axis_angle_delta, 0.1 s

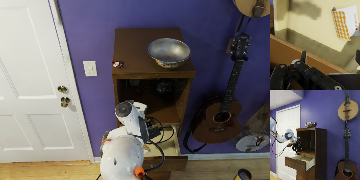R 499 -24 263, 38 -24 -89, -31 88 -37, 87. Camera -207 2 1199, 74 2 -68, 3 -100 0

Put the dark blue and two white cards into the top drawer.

position: 0.1 0.2 -0.1; rotation: 0.92 -0.38 0.06 1.8; gripper: 8.7
